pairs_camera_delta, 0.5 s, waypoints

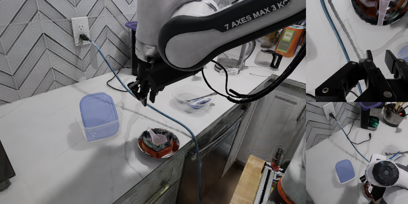R -15 -5 626, -8 69 72, -83 36 -43, 27. Camera 470, 5 -85 -53

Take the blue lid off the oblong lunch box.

position x=-231 y=+3 z=-3 rotation rx=+25.0 ry=+9.2 rz=+16.6
